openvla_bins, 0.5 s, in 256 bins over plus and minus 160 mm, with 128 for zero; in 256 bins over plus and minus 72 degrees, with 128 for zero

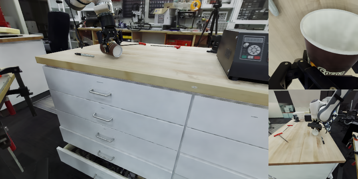R -110 -207 691, 18 95 25, 73 -30 62, 73. Camera 164, 2 -89 -45

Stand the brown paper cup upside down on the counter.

128 129 128 127 128 128 255
